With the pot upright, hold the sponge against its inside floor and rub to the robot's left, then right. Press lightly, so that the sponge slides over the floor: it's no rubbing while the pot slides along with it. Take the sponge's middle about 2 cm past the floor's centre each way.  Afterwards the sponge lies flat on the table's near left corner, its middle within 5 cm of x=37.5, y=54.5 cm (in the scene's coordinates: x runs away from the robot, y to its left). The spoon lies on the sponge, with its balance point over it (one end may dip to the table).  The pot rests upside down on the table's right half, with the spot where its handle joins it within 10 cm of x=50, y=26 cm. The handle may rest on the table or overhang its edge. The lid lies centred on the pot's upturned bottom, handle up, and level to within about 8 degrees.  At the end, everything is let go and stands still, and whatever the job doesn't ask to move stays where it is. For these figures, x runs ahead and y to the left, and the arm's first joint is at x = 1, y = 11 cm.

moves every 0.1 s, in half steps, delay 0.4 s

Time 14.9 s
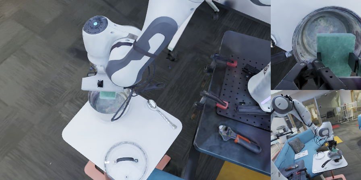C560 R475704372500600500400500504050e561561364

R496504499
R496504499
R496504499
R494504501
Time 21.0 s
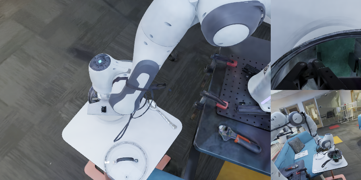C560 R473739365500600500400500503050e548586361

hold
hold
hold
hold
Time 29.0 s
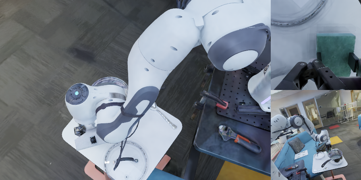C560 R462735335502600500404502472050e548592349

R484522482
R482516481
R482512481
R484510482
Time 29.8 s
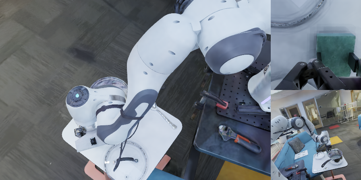C560 R461738335501600500404501471050e547596349

R496502502
R498498506
R501496506
R502496504
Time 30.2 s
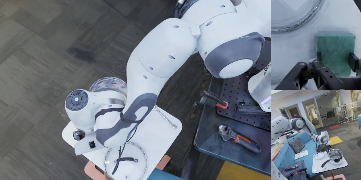C560 R460740332500600500404500472050e547597348

R503498500
R504498498
R504498498
R504498498
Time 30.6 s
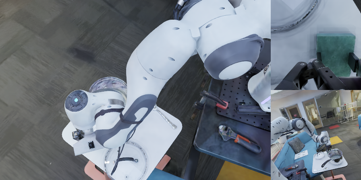C560 R459740333500600501404500472050e547598348

R503498500
R504498501
R503498502
R503498502
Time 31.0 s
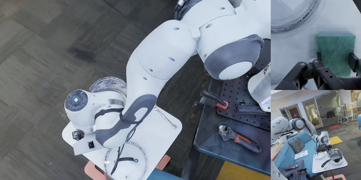C560 R459740333500600501404500473050e547598348

R504498501
R504498501
R504498501
R504498501
R503498500498500499529
R503498500498500499529
R503496500498500499529
R503496500500498500521
R502496501500498500511
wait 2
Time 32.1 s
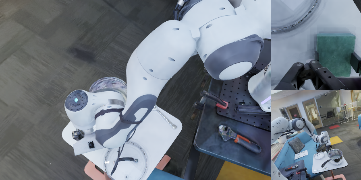C560 R459740333500600501404500473067e547598348

hold
hold
hold
hold
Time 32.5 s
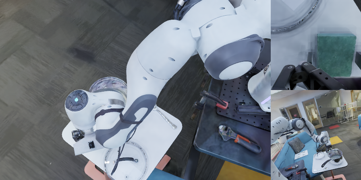C560 R459740333500600501404500473078e547598348

hold
hold
R498480499
R498458499
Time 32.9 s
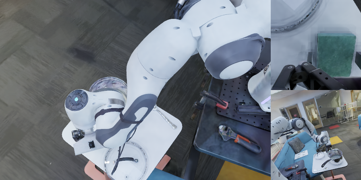C560 R459739333500600501404500472078e547596348

R497420513498510496500
R499390524498520493500
R501380544496536489500
R502384555494548485500
R505394562494554482500
R506404563492556481500
R507416562493556479500
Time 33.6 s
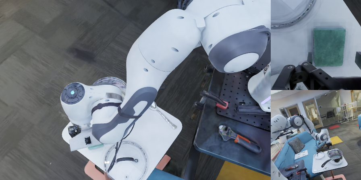C560 R457727335500600499402500478078e549589350

R511422560492558478500
R514432560490556477500
R516438561489556476500
R521448564485554473495
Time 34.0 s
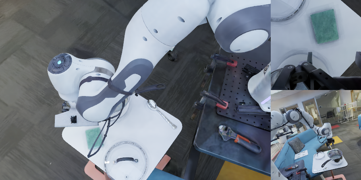C560 R456711346507600494400507503078e551580355

R522456566484552472495
R528466568482550471494
R532472569481548470500
R537480570479546468500
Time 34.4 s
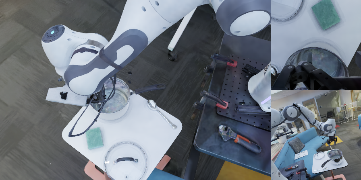C560 R460701357515598486406519528077e552575361

R538484568479546468500
R523490546486534476500
R523496546486532476500
R527502547483534474500
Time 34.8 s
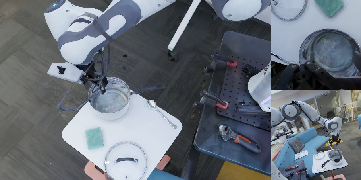C560 R466697368524593472418535545070e553574370

R518506535486528476500
R522510550484530475494
R526510558481532472494
R515510545486528476495
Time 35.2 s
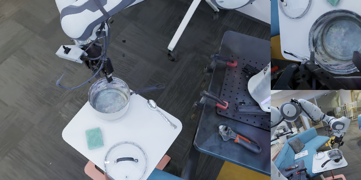C560 R474694377529587459431548554070e554574378

R519510553483530474500
R525510555479534471500
R530514556476536469500
R534520557475538467500
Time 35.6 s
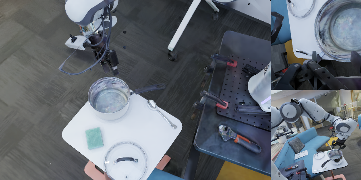C560 R480694386531579447444560557064e554577385

R533526549473540466500
R530530539470540467500
R526532528469538468495
R525534520468538467495
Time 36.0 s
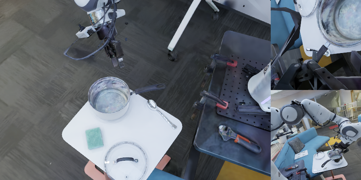C560 R487695394531568434461573557064e555581394

R523536513466536468495
R522538507466536468500
R520540500465536470500
R521542496465536470500
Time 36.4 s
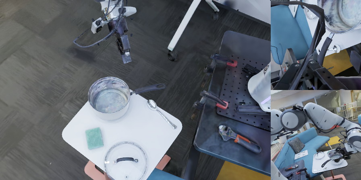C560 R495698399525553419483585550059e557589404

R519542492464536472500
R519540489465532473500
R514532488472526478500
R510526487475520480500
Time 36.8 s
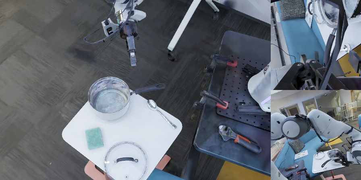C560 R501703400514535407502593536057e559597411

R506520487479518481500
R504516488482514484500
R503514490484512485500
R503512492486512486500
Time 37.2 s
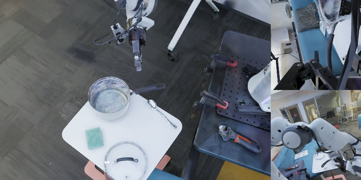C560 R505709398502520402514597520057e562604416

R503514492486512486500
R505514494483512486500
R504514495484510488500
R502512497489506489500
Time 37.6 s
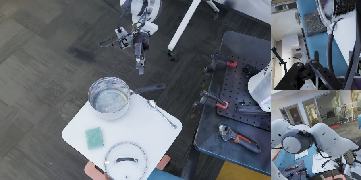C560 R506711396496514401520597513057e563607419

R498508499492504491500
R494504501493502492500
R493502499495500493500
R494502501495500493500
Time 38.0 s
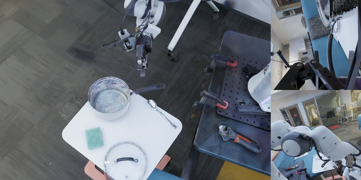C560 R507712396491509401523597507057e564608420

R494502501496500492500
R495504503495500493500
R496504505
R496506505
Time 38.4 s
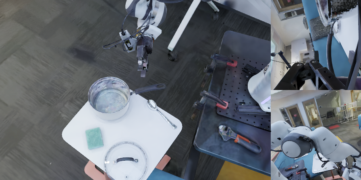C560 R507712395491508401524597506057e565609420

R496506505
R498504503
hold
hold
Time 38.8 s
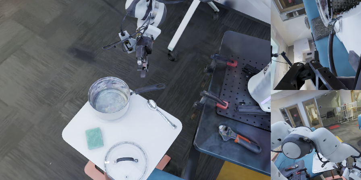C560 R507712395491506401527596504057e565610420

hold
hold
hold
hold
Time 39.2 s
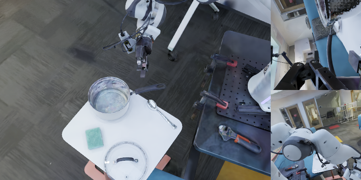C560 R506713396491506401526596503057e565612421

R505500481
R508500463503502500500
R515502436
R517504420503504500500
R520502416506506502500
R517498440508504503500
R517494450509504505500
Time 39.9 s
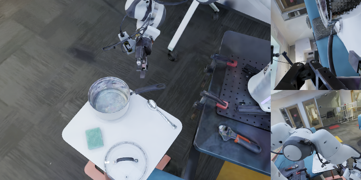C560 R507713393491504401527596502057e564611420

R515490458510504503500
R515492461510504503500
R515494461509502505500
R515494468509502505500
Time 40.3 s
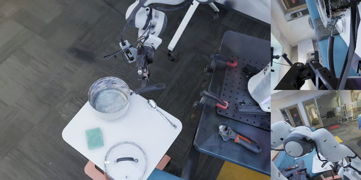C560 R508714383490503401528596500057e563609418

R512496471509502505500
R513498474509502505500
R513498474509502505500
R512498471510500503500
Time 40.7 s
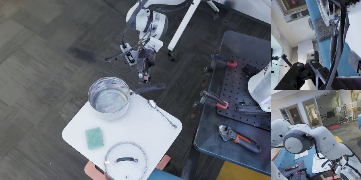C560 R509713379489503401528596500057e562606417

R511498473510500503500
R510498477510500503500
R510498485509500505500
R510498490509502505500
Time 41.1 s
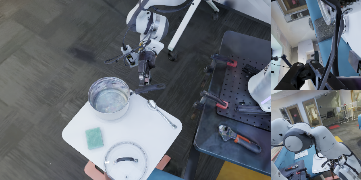C560 R509713376488503401528596500057e561605416

R511498493509502505500
R512496491506502502500
R512496491
R511500493
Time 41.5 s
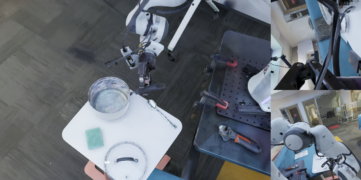C560 R509714374489504401527596501057e561603415

R508502496
R504504498
R502504501
R499504502
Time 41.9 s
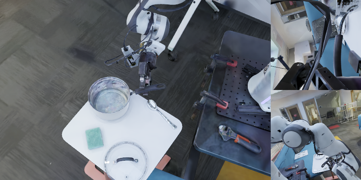C560 R510713374488507401526597503057e561600415

R498502503
hold
hold
hold
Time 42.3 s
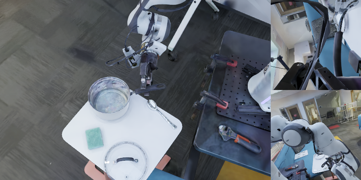C560 R510713373488507401526596503057e561600414

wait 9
R501502498500498500460
R501502498500498500460
R501500498500498500460
R500498500500500500460
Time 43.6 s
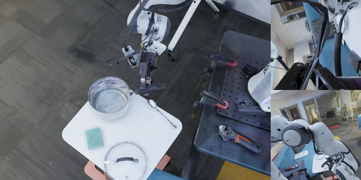C560 R510713374488507401526596504057e561600414

R502498501500500500466
R502498501500500500475
R502498501500500500485
R502498501500500500488
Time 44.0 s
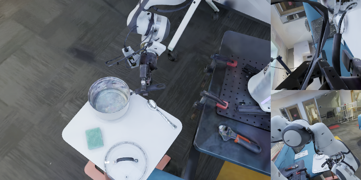C560 R510713373488507401526596504025e561600414

R502498501500500500488
R502498501500500500488
hold
hold
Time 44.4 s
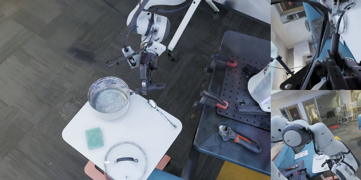C560 R510713373488507401526596504013e561600414

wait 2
R502478501499502507490
R502458501502504514490
R498438506503508528490
R495418509508514539490
R489418514512518550490
R482422516514520557490
R479432517517522559490
R476442517517522559490
R475452516519522560490
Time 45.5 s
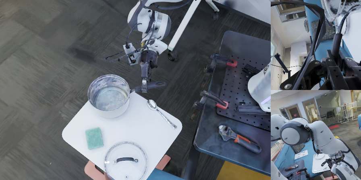C560 R510709375485508402514599506013e562595415

R475456516519520560490
R474460517519520560490
R472462519519520560490
R471462521520520562490
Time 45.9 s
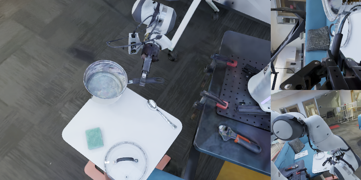C560 R507705380474512404489598515013e565589416

R471462521521520560490
R471464521521520560490
R471464521524520560490
R471466521526520558490
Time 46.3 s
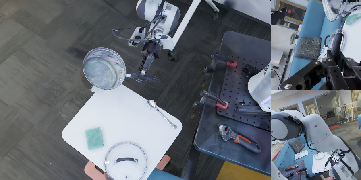C560 R504704384464512408465590525013e568587418

R471466521527520557490
R472468519530520556490
R472470519531520555490
R474470517532520553490
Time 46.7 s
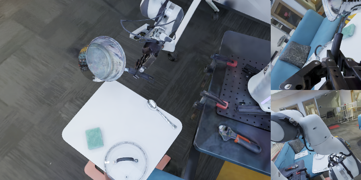C560 R501704388453511412446575538013e570587421

R475472519532520553490
R476474517533520552490
R476476517534520550490
R476480517536520548490
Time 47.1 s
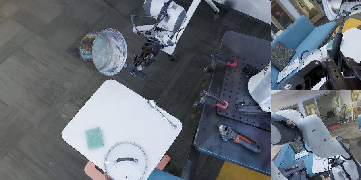C560 R497705392444510418433554552013e572587423

R476482517537520547490
R478484516537520547490
R479486514538522545490
R479490514538522542490
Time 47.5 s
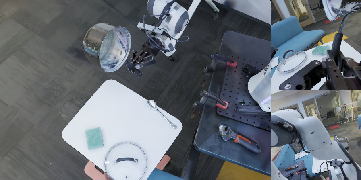C560 R495705396435509424429527564013e574587424

R480492512538522542490
R480494512539522541490
R480496512538522540490
R480498512539522538490
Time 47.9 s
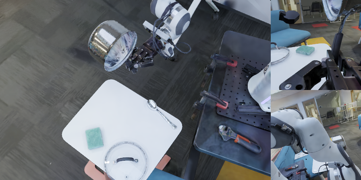C560 R492706400427509432432498573013e575587426

R480500512539522538490
R481502511539522538490
R481504511539522538490
R481506511537524537490
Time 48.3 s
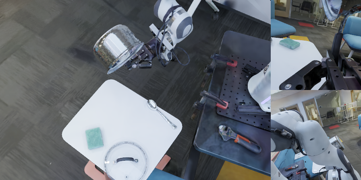C560 R490708402420507440441470575013e576589427

R479508511537524537490
R477510513537524537490
R477514513537522537490
R479524511537524534490
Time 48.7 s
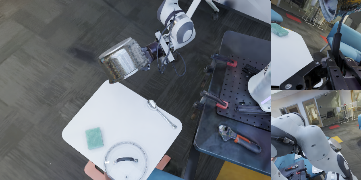C560 R489712404414505449455444570012e577593429

R480534510538524532490
R482542506538524530490
R483544505535524527490
R483534502526520523490
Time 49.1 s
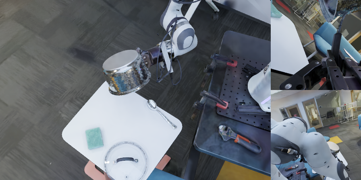C560 R488717406409502458471424558012e577600430

R483526502519518518490
R482516504515516517490
R482510504513514515490
R483504502510512513490
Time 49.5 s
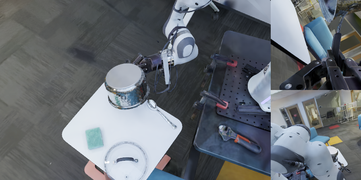C560 R488726407406500466486410541012e576609431

R484502500507512511490
R486494499503510510490
R484494498501510508490
R484496498503510510490
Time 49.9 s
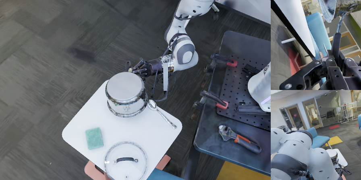C560 R488732407404498471492405531013e576615431

R484498498503510510490
R485494496500508510490
R487492494497506508490
R488490496496506505490e495506496
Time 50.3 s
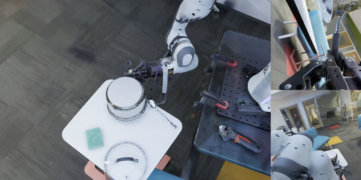C560 R488734408404497473496404526014e576618431

R488490496496504502490e495502496
R488490496496504502490
R489490494
R491492493
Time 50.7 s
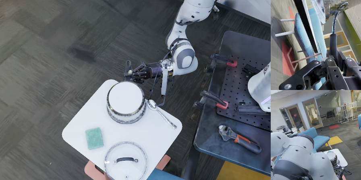C560 R487734408403495475499403525014e577620430

R492492494
R497494495
R500494497
R501496498
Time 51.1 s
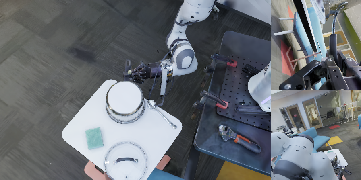C560 R486734408403495476499403525014e576620430

hold
hold
R503512502497504500490
R503524505497506500490
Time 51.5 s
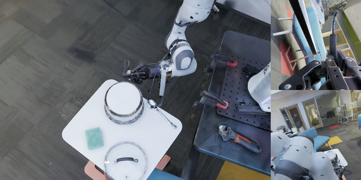C560 R485734407403494477500403525014e576621430

R503530505498508499490
R501536506
R499538507
R497538508
R497534508e491530485
R497536508e488530483
